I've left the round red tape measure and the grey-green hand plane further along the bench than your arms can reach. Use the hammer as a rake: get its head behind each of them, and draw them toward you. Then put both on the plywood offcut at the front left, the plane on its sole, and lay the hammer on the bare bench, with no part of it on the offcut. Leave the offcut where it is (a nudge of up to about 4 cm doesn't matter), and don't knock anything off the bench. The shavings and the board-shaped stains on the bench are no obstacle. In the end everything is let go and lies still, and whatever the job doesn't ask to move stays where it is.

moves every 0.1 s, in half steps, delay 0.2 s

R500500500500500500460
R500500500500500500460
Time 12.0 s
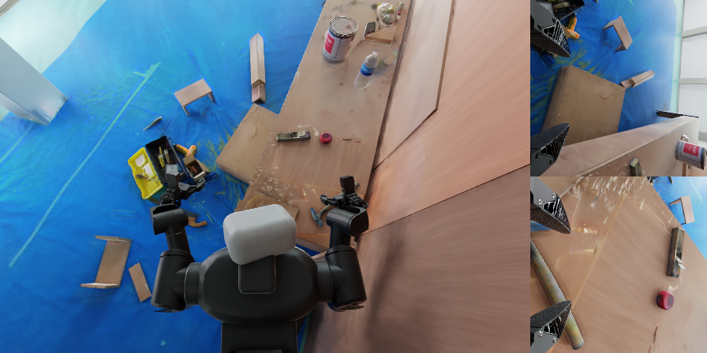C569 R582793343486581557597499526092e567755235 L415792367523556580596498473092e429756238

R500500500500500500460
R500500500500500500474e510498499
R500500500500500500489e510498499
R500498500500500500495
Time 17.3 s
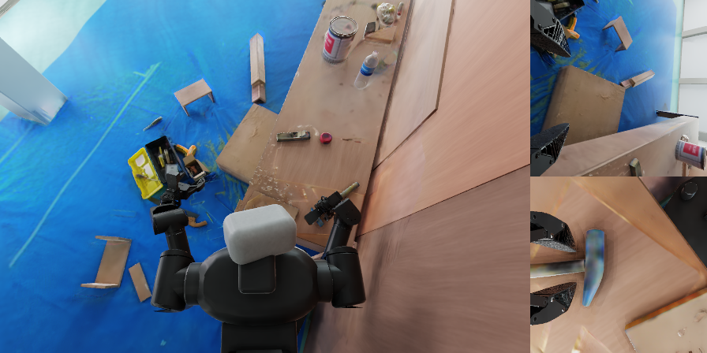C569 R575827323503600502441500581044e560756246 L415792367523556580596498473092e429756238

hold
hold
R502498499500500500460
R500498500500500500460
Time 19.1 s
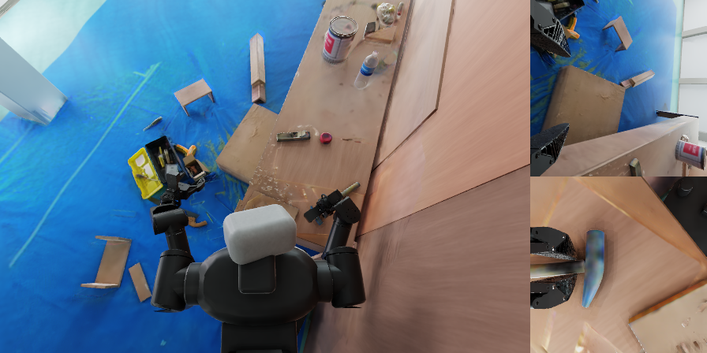C569 R573826326501600502445499584021e561756248 L415792367523556580596498473092e429756238

R468478559506514504490e509498527
R463476560504516505490e510496530
R461474563504516505490e509496535
R461472561504516505490e510494537
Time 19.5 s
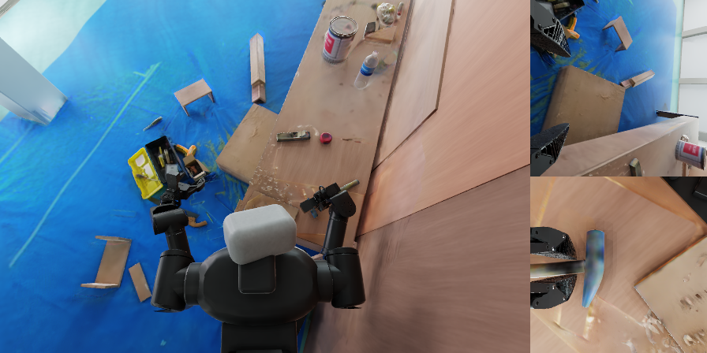C569 R568823336498600504455496589021e563756253 L415792367523556580596498473092e429756238

R460472559502518506490e512492538
R462474557502520506490e513492540
R463474554501522504490e513490540
R465476549499522504490e513488540
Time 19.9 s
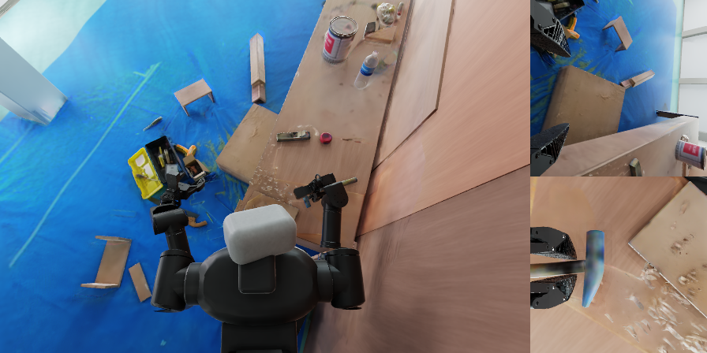C569 R562819346496600505467494594021e565755259 L415792367523556580596498473092e429756238

R465476543499522504490e513488540
R472478538499524503490e512486538
R474482531498524501490e512486538
R480484528497524499490e512484538
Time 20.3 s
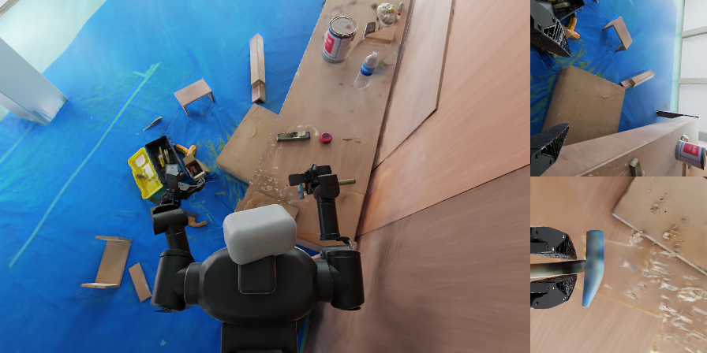C569 R555815355493600505489495599021e568752267 L415792367523556580596498473092e429756238

R486486521497524497490e512484536
R491488518497524497490e511484534
R494490514497524497490e512484532
R499492511497524497490e512484530
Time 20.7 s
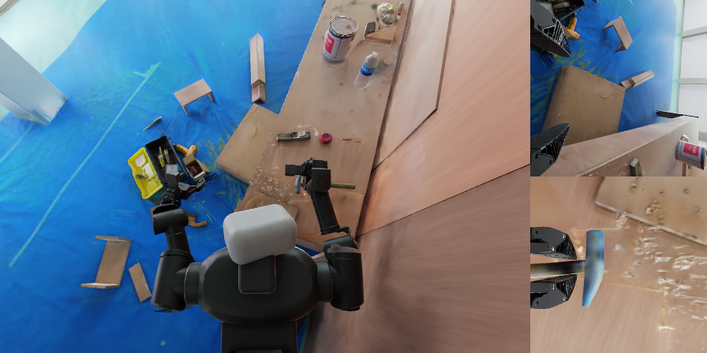C569 R553813359495600503508498600021e570749273 L415792367523556580596498473092e429756238

R503492510497522497490e511484528
R506494506498522494490e510486524
R508494504498520494490e509486522
R507494502499516496490e510488518
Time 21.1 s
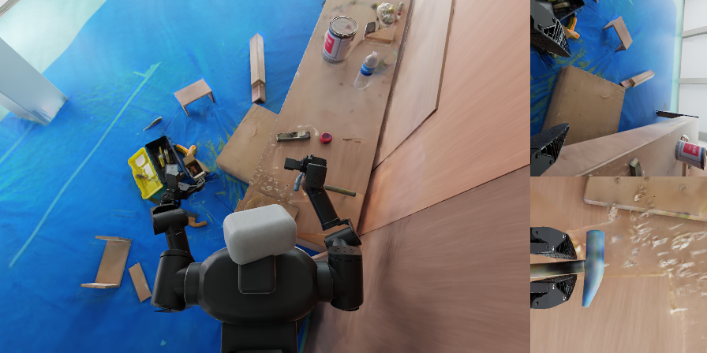C569 R554813360498600501527500596021e572746278 L415792367523556580596498473092e429756238

R509494503501514496490e509490514
R508496504501512496490e506492513
R503496503499508498490e503494510
R501494504e502496506
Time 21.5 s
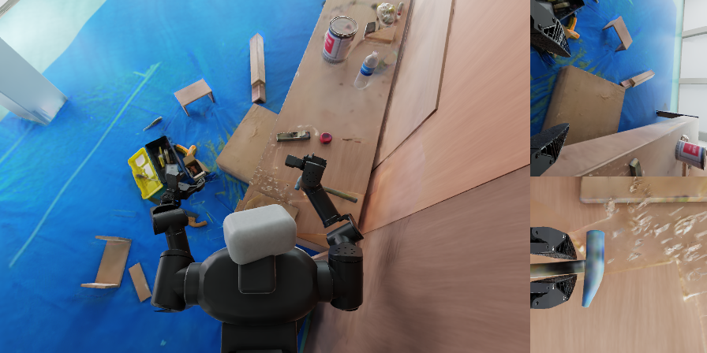C569 R556813359501600500537500593021e574745281 L415792367523556580596498473092e429756238

R501494504e503498501
R499496503
R497496503
R497496503
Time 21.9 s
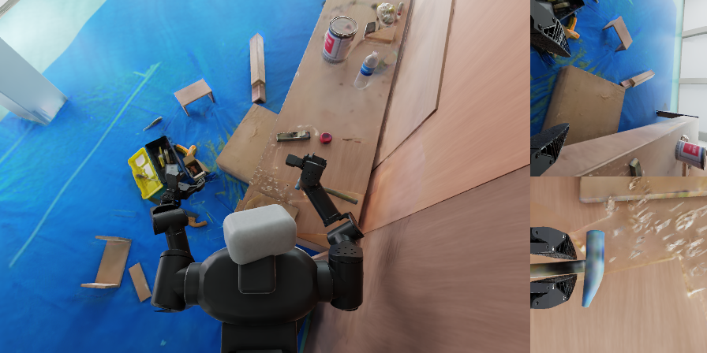C569 R556813359501600499539500592021e574744282 L415792367523556580596498473092e429756238

R497496503
R497496503
R499498503
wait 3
R502496514504508501490e493500504
R509490541512528505490e479498513
R522486569518554509490e461494527
R535486575519574513490e447488536
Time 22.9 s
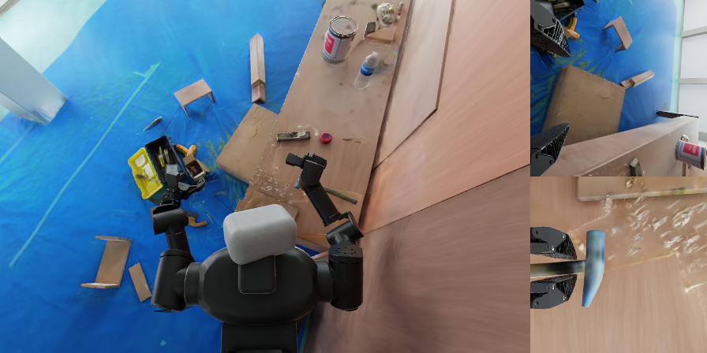C569 R557812363500600503547497588021e571743284 L415792367523556580596498473092e429756238

R536494558514584512490e437484539
R529508524506582511490e436480537
R513520494497572511490e441480532
R500524475490558509490e452482526
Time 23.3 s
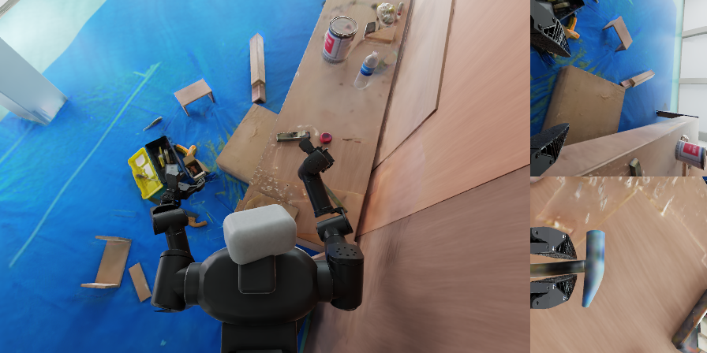C569 R563811374498599514583494555021e562741289 L415792367523556580596498473092e429756238

R492518475491534505490e469486516
R494506489496512501490e488494508
hold
hold
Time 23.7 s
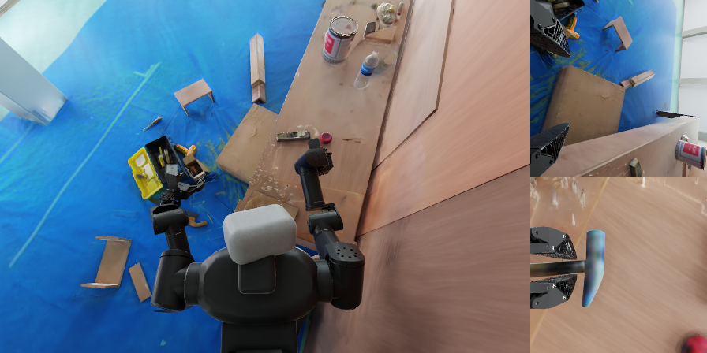C569 R564814370498599511597499524021e554739294 L415792367523556580596498473092e429756238

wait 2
R502510499e501498502
R502528499e501498502
R503546497e503498501
R501556497e505498503
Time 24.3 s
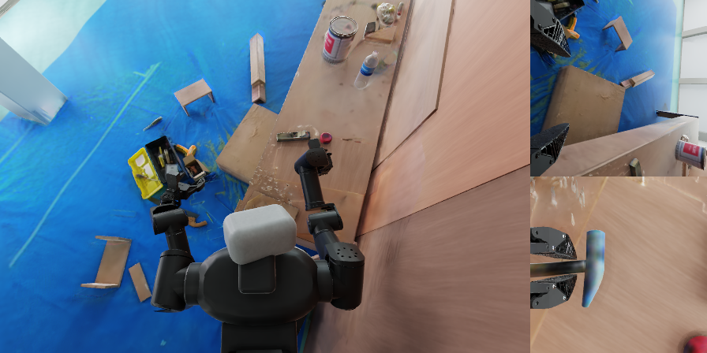C569 R564816370498599511597499524021e554738294 L415792367523556580596498473092e429756238

R498554494e505498503
R500536494e503498503
R500514500e501498502
hold
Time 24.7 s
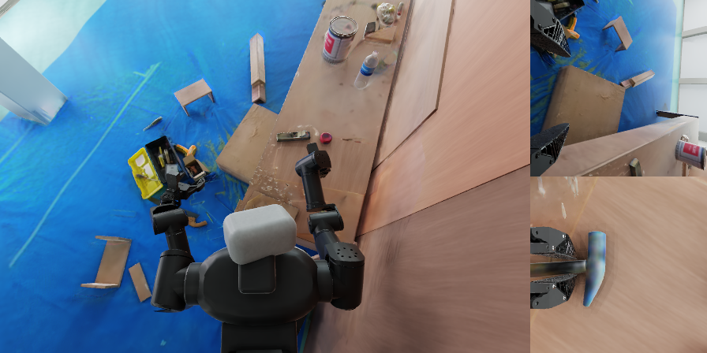C569 R564825370498599511597499524021e554738294 L415792367523556580596498473092e429756238

hold
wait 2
R502502499500500500524
R502502499500500500524
R499502498500500500522
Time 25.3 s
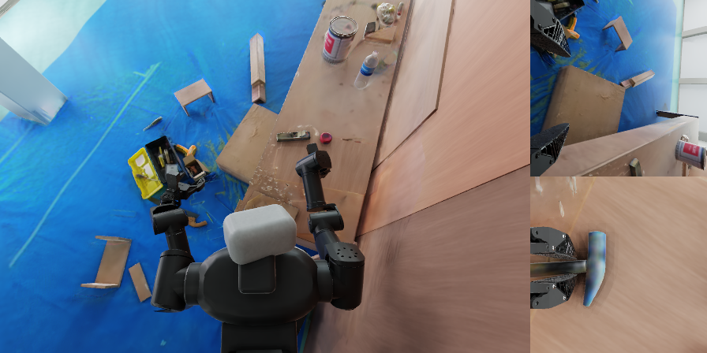C569 R564826370498599511597499524021e555738294 L415792367523556580596498473092e429756238

R499502496498500501509
hold
hold
hold
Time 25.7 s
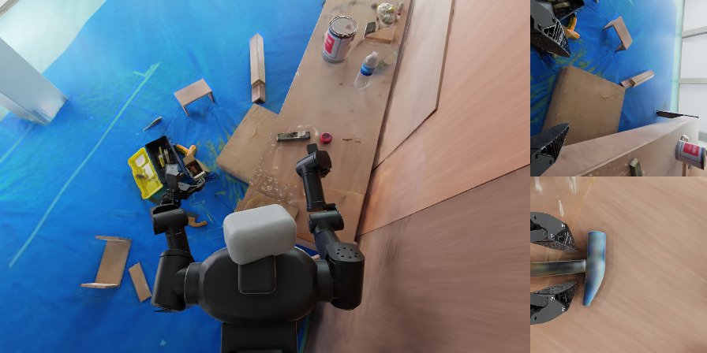C569 R564826370498599510597500524044e555738294 L415792367523556580596498473092e429756238

hold
R502478493509500501500
R503458489516500505500
R506458481525500507500
R507460475532500507500
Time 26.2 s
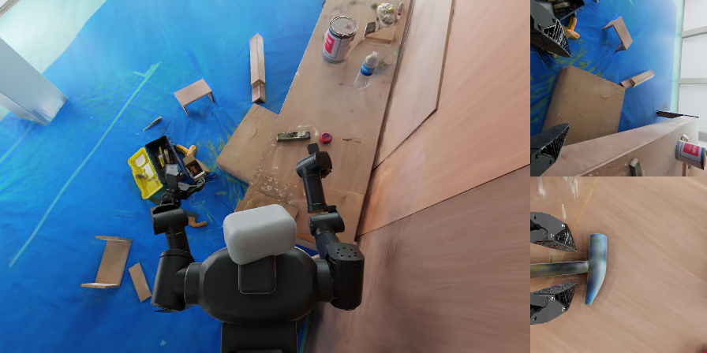C569 R564823370496599514597500524044e556741290 L415792367523556580596498473092e429756238

R507468468534500508500
R509474468534500508500
R509476468533502510500
R509476468533502510500
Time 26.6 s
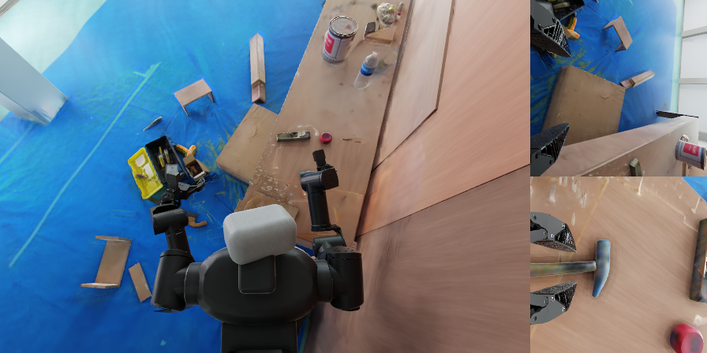C569 R564814367491593537597499525044e559751271 L415792367523556580596498473092e429756238

R513478468532504509500e498516391
R512480467530504507500e510508394
R514484472520502504500
R512490477514502504500
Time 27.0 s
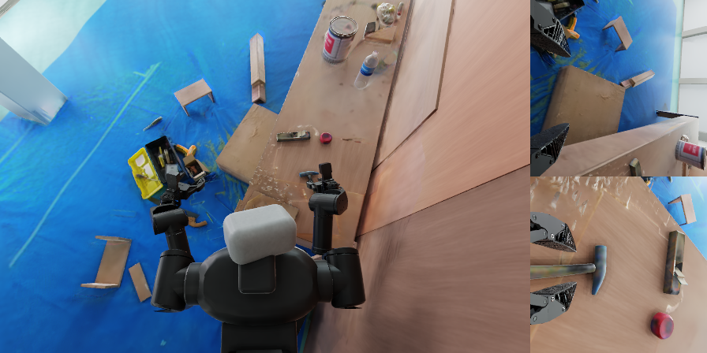C569 R565808363485580558597500524044e557756250 L415792367523556580596498473092e429756238

R505496490509500501500
R506502492
R503502497
hold
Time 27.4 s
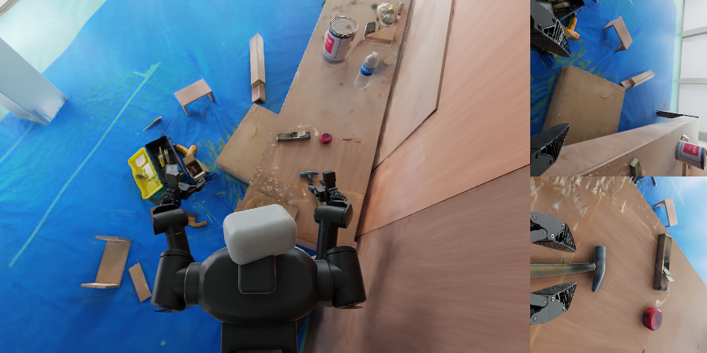C569 R566806360484574565597500524044e557756240 L415792367523556580596498473092e429756238

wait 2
R502502499e499500498
R497510499503498501500e499500492
R492520496505494503500e500498481
R490534489507494502500e503496470
R488538483509494501500e502494461
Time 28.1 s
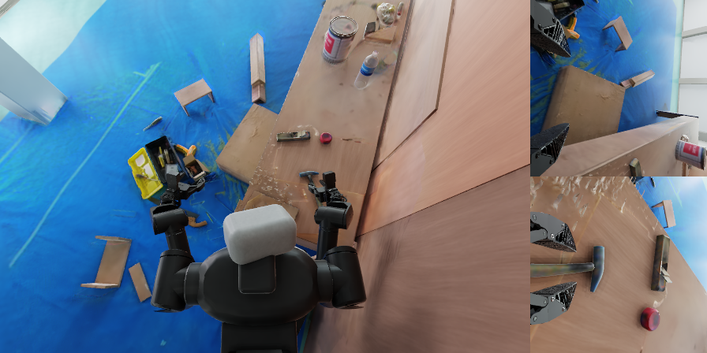C569 R566806360483572567597499526044e557756238 L415792367523556580596498473092e429756238

R488540476511492503500e502492455
R491538473514494506500e503490451
R498534467515500508500e504488448
R507528462515504508500e504486446
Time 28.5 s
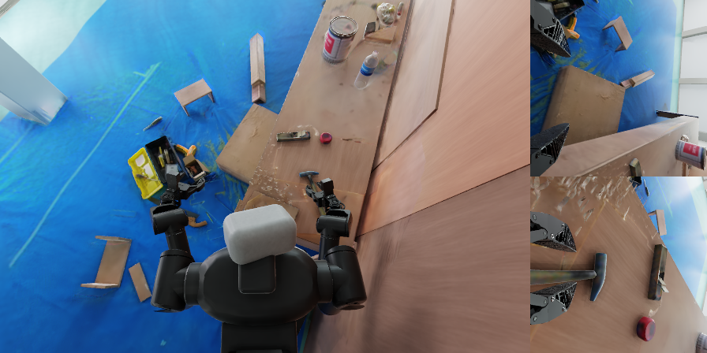C569 R562812358476563574595499532044e558755229 L415792367523556580596498473092e429756238

R514520460517506507500e504484448
R524514457519508506500e505484450
R531510454517510507500e504482454
R536506457514512506500e504484461
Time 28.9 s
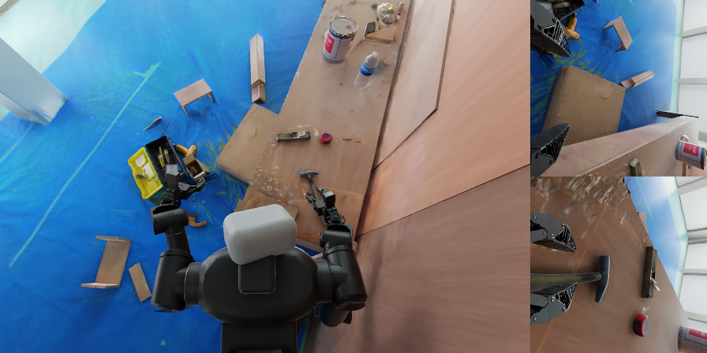C569 R563814353476552582596499529044e558752220 L415792367523556580596498473092e429756238

R536500463511512503500e502486468
R528500470507510502500e500488475
R519502479505506503500e501492485
R507504489e500498494
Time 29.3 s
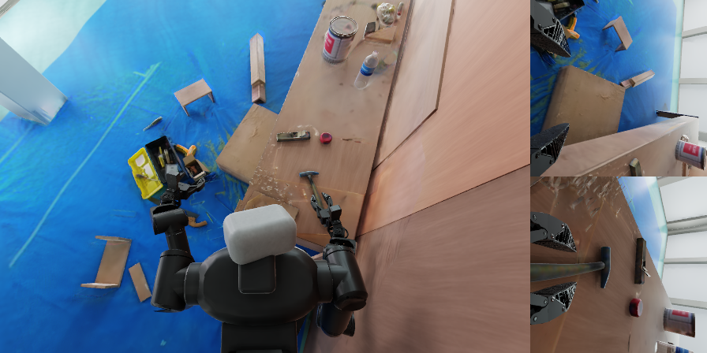C569 R571813345481541589598500521044e559749213 L415792367523556580596498473092e429756238

R503506495
hold
hold
hold
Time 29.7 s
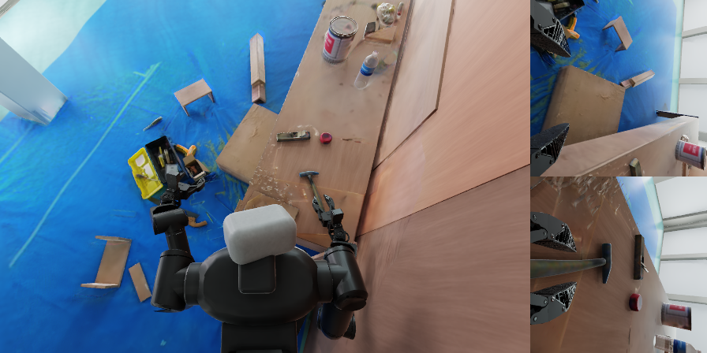C569 R572813344482540590598500520044e559749213 L415792367523556580596498473092e429756238

R500518500e502504508
R502554499e506512525
R499582498498498501500e509518541
R497572497e508516537
R496534501e505508522
R497508505
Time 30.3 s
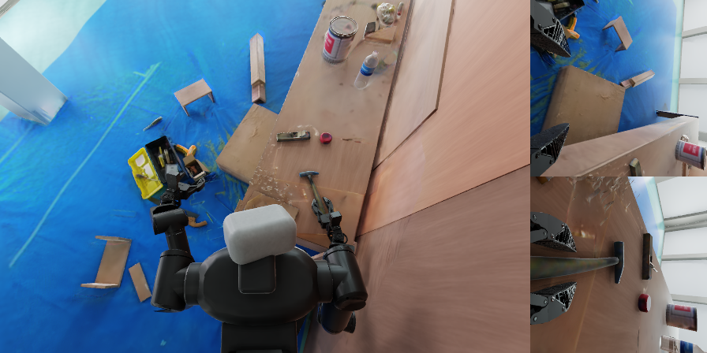C569 R572824343482540590598500520044e560751216 L415792367523556580596498473092e429756238

R496504501
R496504499
R496504499
R496504499
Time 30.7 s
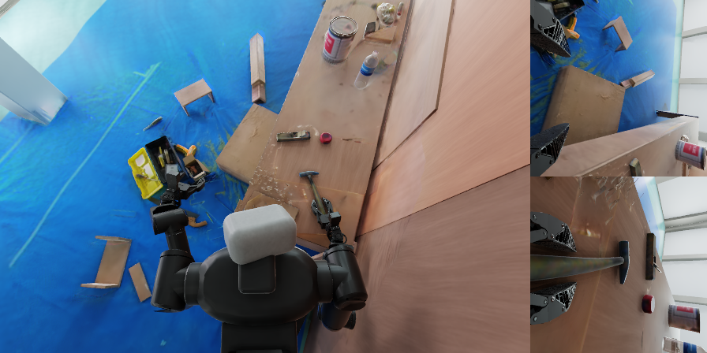C569 R572826344481540590598500520044e561751218 L415792367523556580596498473092e429756238

R496504499
R497504499
R497504499
R497504499
R499502498499500498460
R499502498499500498460
R497502497500500500465e522496495
R501502497498500501471e522496495
R501502496498498501471
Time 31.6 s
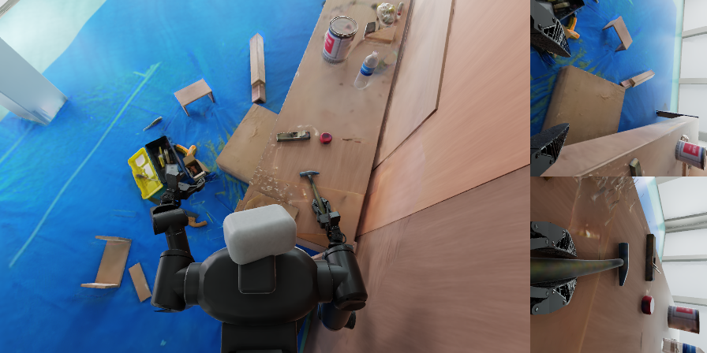C569 R572826344481540590598500520030e561751218 L415792367523556580596498473092e429756238

R501502496500500500471
R501502497
R501502497
hold
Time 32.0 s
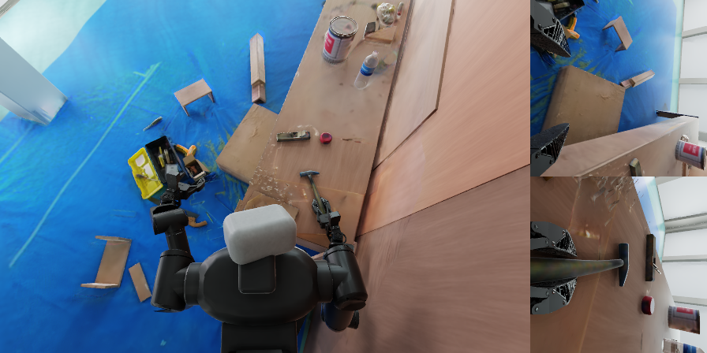C569 R572826344481540590598500521030e563751218 L415792367523556580596498473092e429756238

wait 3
R499500503e500500500
R492492513497498499490e497502503
R483482531496496499490e495504510
R474466548496494499490e493506517
R468446565e492508521
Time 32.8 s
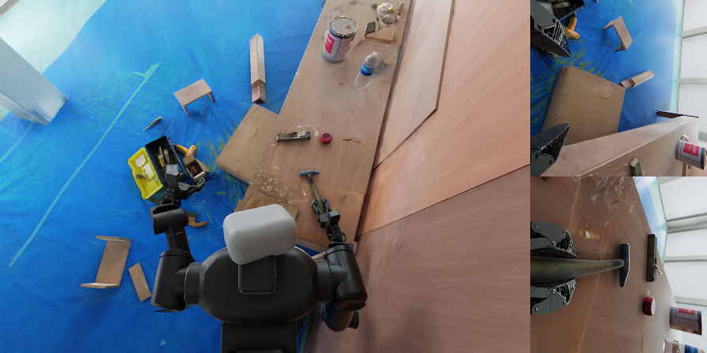C569 R571826345481542589598500521029e563751218 L415792367523556580596498473092e429756238

R464422577502494499490e492510526
R467404580503494497490e490510528
R471390579505496496490e489510531
R475384571504498499490e489510531
